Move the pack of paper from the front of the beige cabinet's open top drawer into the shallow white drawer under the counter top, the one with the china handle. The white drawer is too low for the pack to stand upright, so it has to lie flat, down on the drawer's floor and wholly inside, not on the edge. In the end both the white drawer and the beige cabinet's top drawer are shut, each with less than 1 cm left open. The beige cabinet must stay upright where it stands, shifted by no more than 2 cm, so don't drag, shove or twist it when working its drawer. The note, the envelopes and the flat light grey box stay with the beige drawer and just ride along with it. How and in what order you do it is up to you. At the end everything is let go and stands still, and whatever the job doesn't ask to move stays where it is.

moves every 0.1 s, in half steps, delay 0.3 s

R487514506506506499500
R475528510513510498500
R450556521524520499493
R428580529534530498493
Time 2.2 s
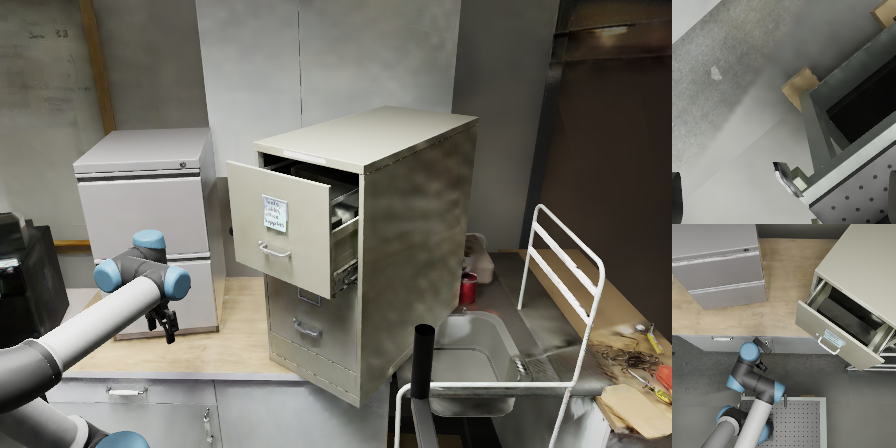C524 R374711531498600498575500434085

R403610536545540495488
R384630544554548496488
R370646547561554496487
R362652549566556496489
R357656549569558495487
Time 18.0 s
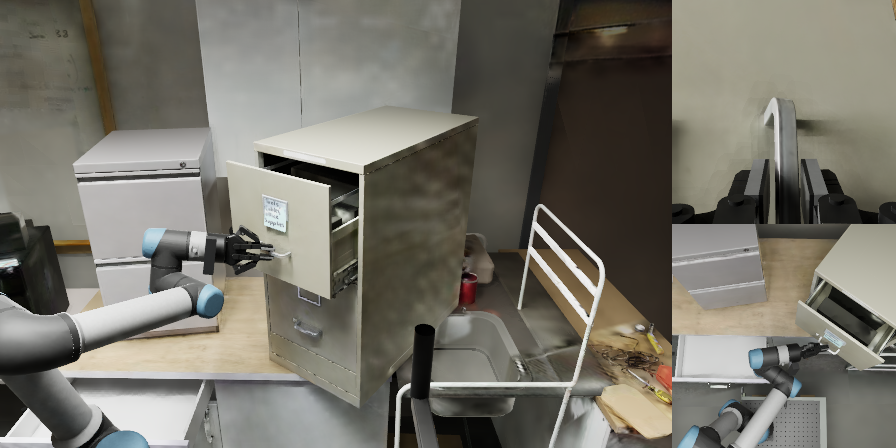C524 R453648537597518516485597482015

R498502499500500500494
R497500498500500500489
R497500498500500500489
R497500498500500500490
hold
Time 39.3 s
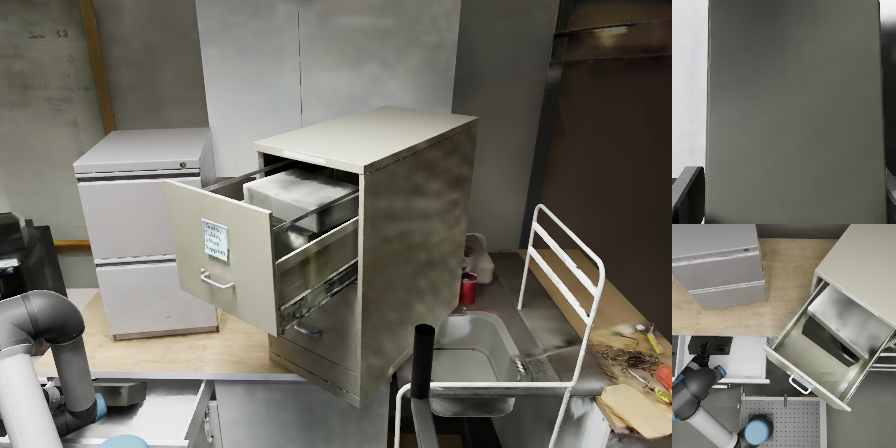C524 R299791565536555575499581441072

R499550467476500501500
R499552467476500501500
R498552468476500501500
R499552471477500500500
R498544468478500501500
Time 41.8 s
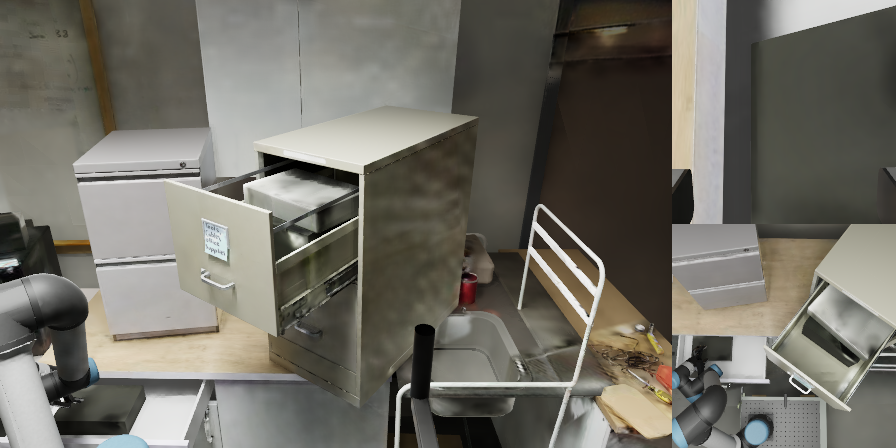C524 R299773554535573559498563423076

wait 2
R495502481503504499493
R491502461507506497493
R481504425514510492480
R473504394519514488480
R464504356527520483466
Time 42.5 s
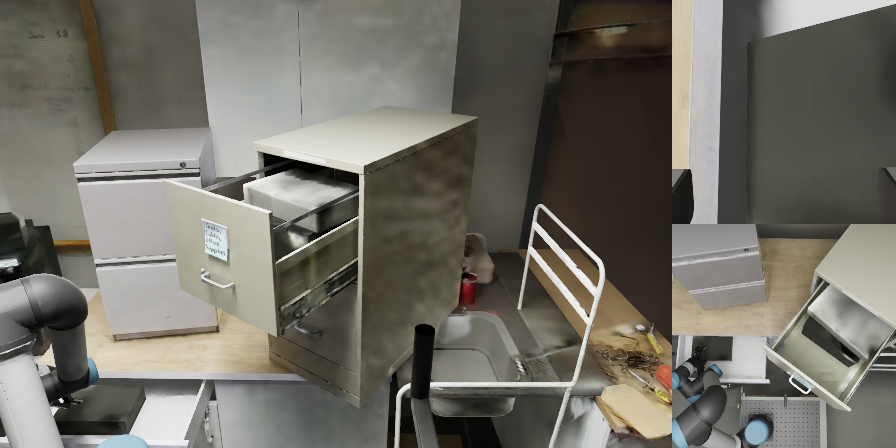C524 R298774553535573558498563422076

R456506327533524480468
R451506308538526476460
R447504296542526477463
R449512309540524477460
R452520322539520479466
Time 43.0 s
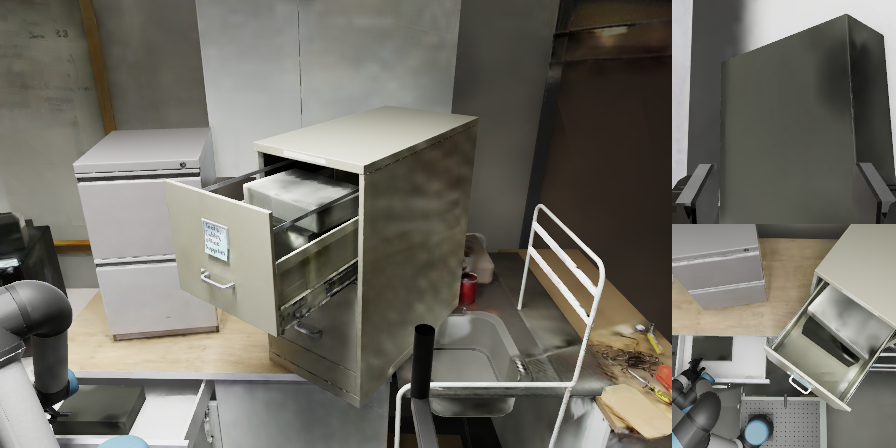C524 R294775536545565562496570429051

R461546354531516484472
R467572381527514486480
R478608418520510491490
R485636448513506494500
R490644475508504498500
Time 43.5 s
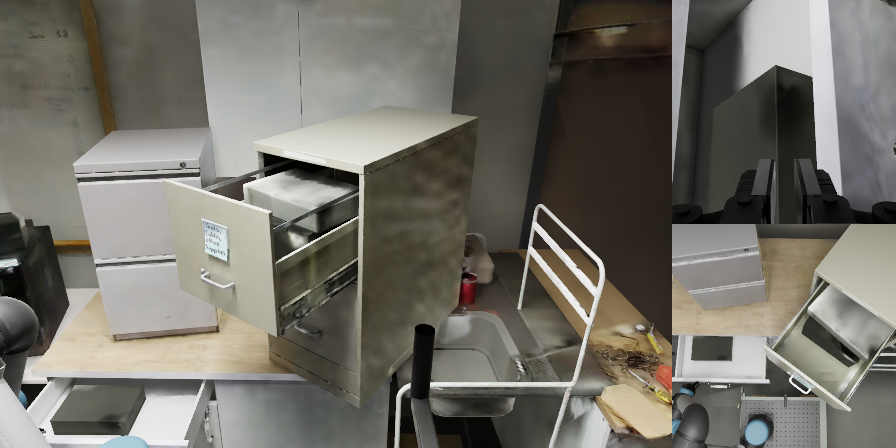C524 R287777510559548565497582442011

R494644494
R497618520
R498594538
R498562553
R498538560
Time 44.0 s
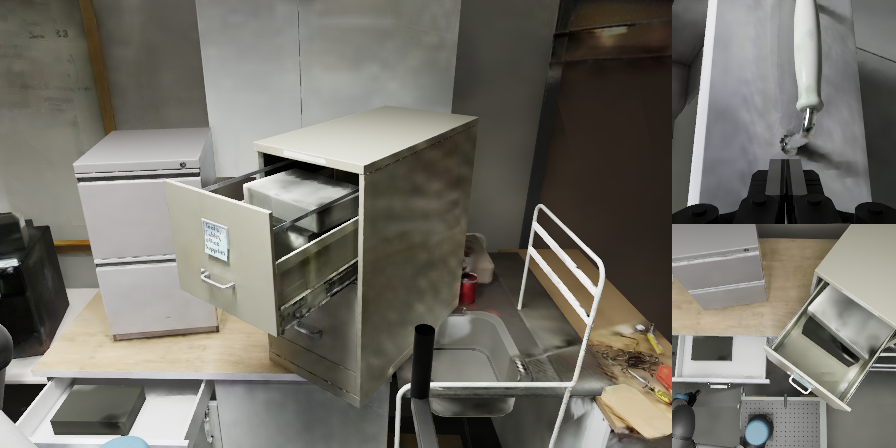C524 R285797500563540566499586449001

R498522557
R499512551
R500506547
R500502542
R499502544
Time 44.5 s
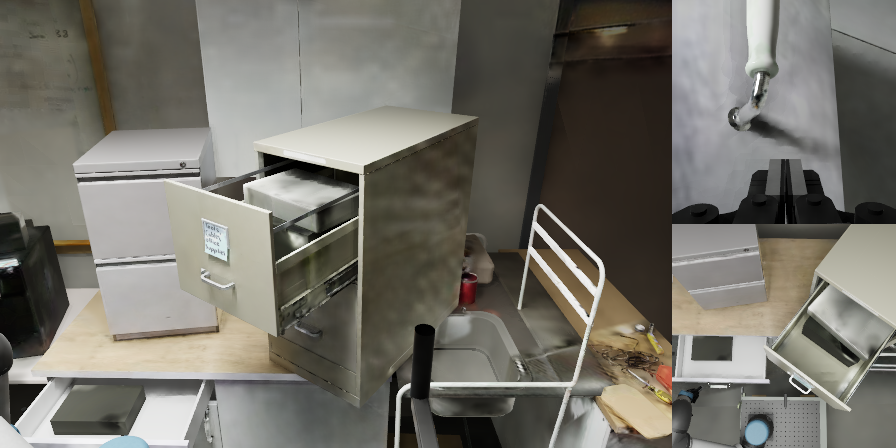C524 R285806506563540566498586449001

R500500547
R498502560
R500500573
R501500594
R501500613
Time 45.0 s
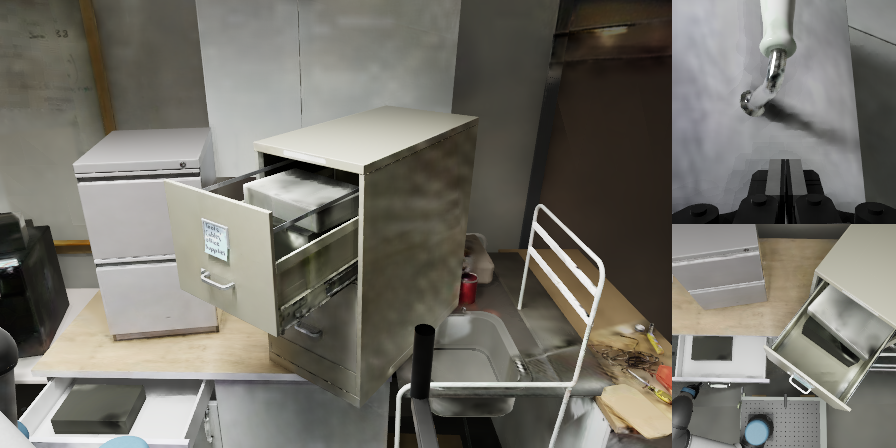C524 R285806512563540566498586449001

R502500635
R502500649
R502500661
R502500668
R505498672
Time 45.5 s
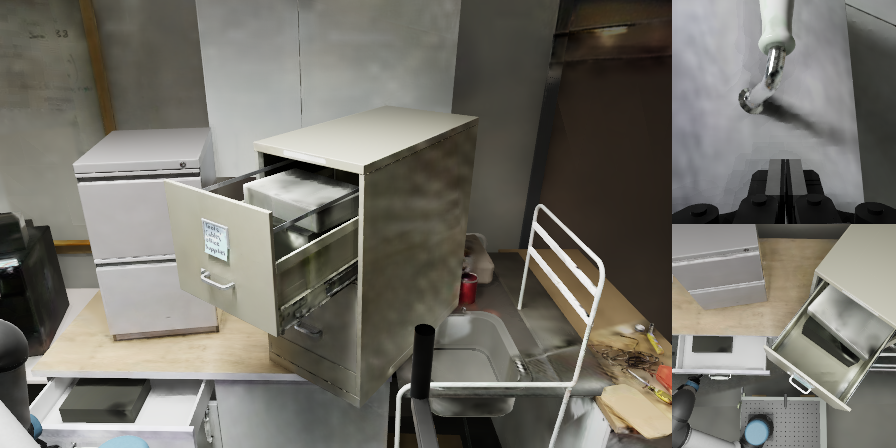C524 R285807526563540566498586449001

R505498672
R506498673
R506498673
R507498668
R507498664
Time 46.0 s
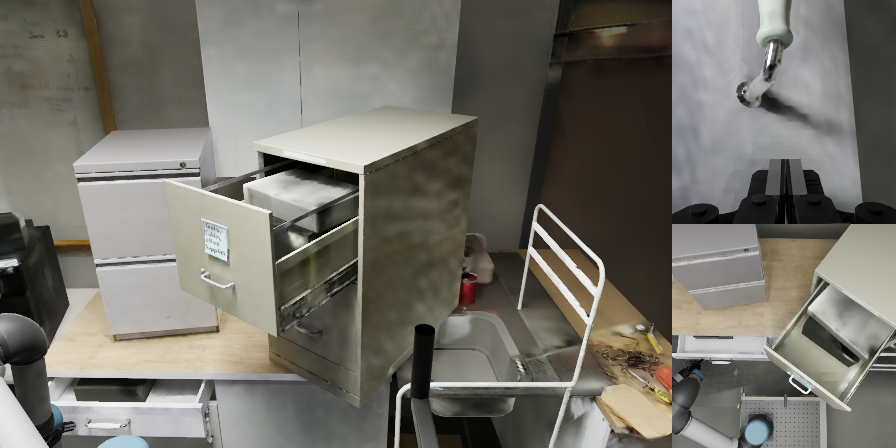C524 R285807550563541566498586449001

R506498640
R505498618
R505498583
R504498554
R503498533
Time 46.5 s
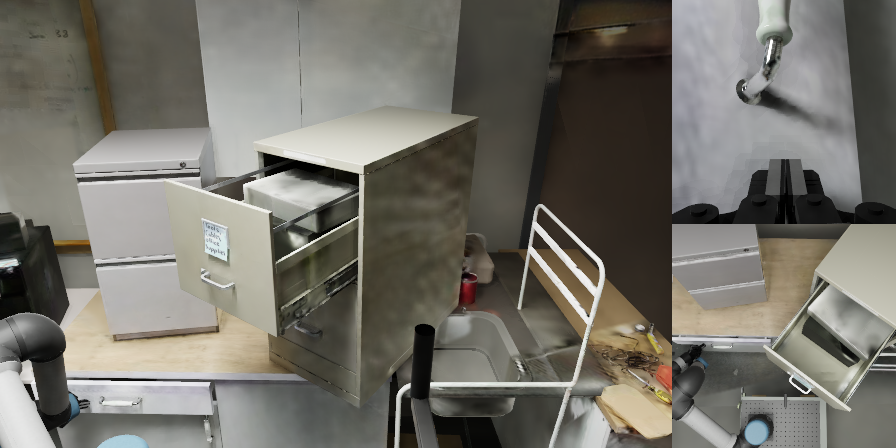C524 R285807573563541566498586449001

R503498518
R503498511
R502498508
R502500504
hold
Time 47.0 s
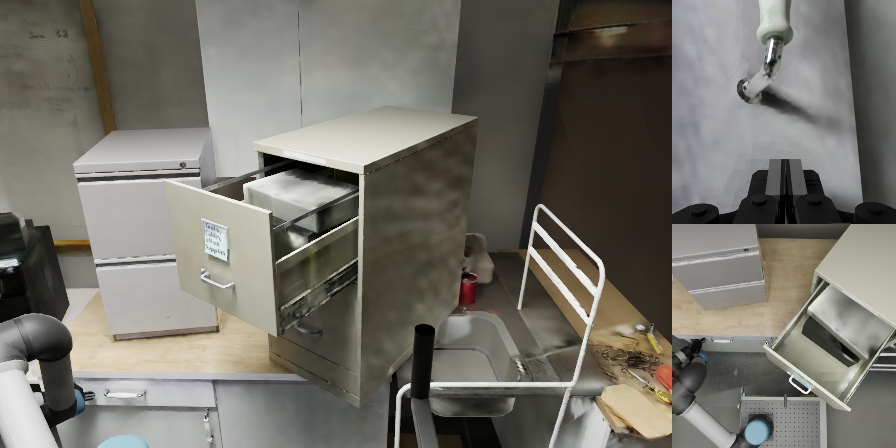C524 R286807581563540566498586449001

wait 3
R502500501
R501500503
R501500506
R501500506
R500500507
R500500507
R499500509
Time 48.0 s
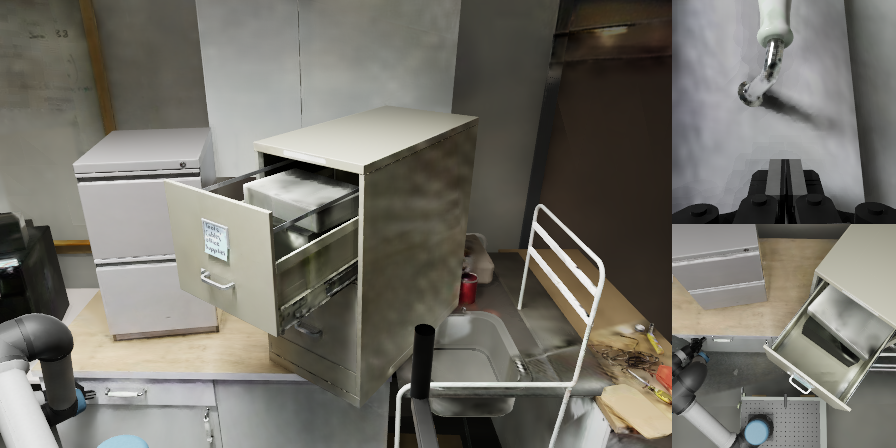C524 R286807582563540566498587450001

R500500507
R499500509
R499500509
R498500508
R499500506
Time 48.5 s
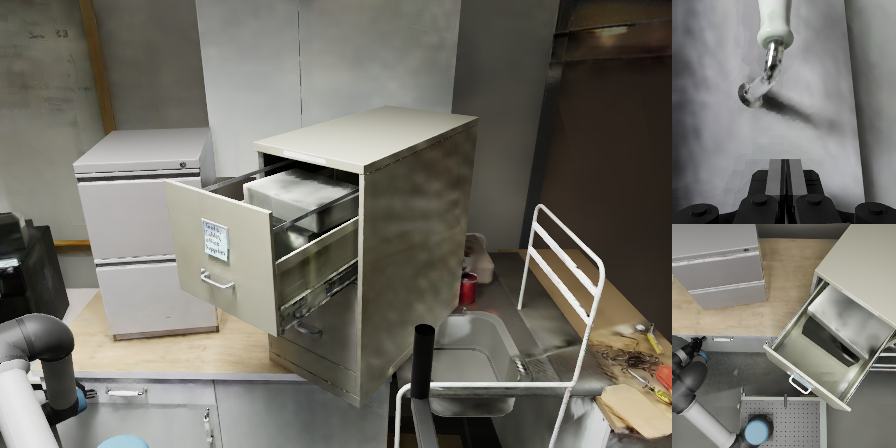C524 R286807583563540566498587450001

R499500506
R498500508
R500500500
hold
R499500497
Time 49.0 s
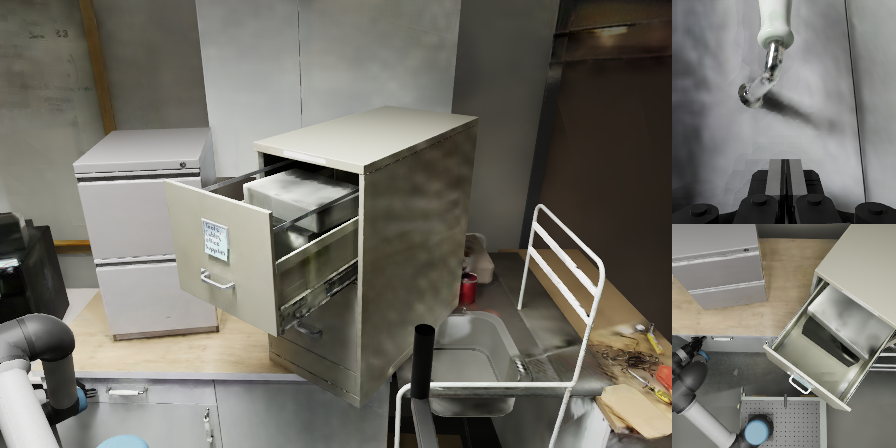C524 R286807584563540566498587450001

R499498497
R499498494
R499498494
R487486483
R476472471
R466448441
R461426415
R479396386
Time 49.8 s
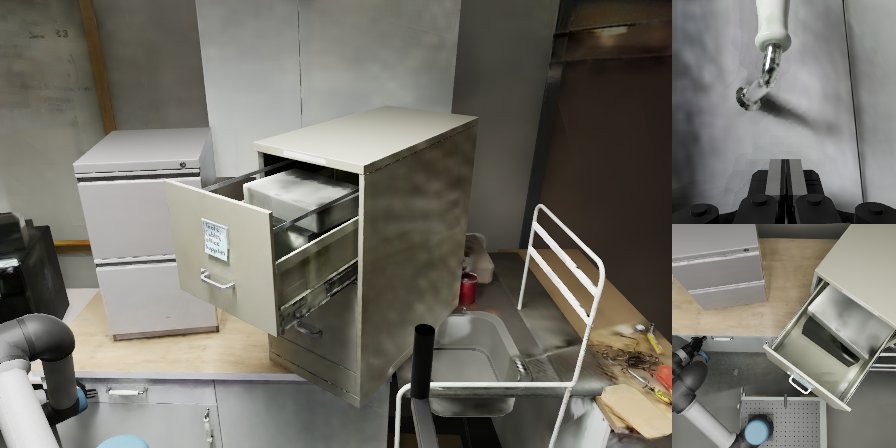C524 R286806583564540566498587450001

R497372367501498503499
R532350365501500503499
R558338367500502504499
R584332378500506504499
R601328389501508503499
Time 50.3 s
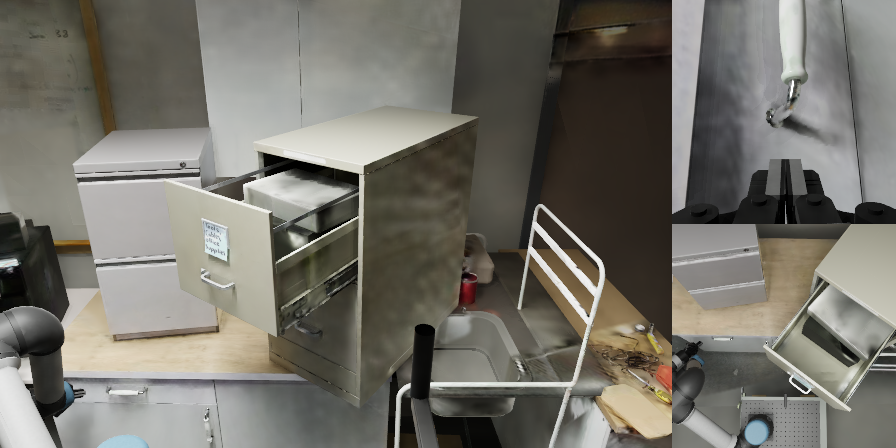C524 R283795571563540566497587450001

R616328400501510503499
R624328405502512504499
R632330412503512502499
R637332415503514502499
R642334418503514502499
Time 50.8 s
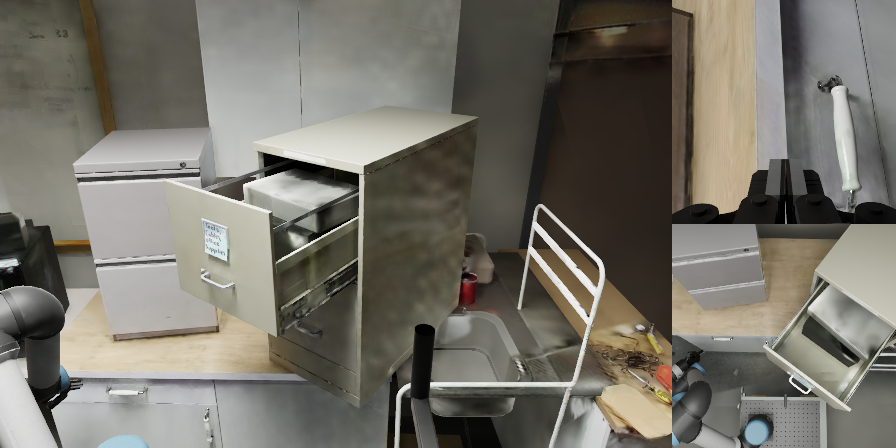C524 R295770554565541564494587451001

R644334419503514502499
R645336420503514502499
R647336421506514501499
R647338421506512501499
R649338422507512500499
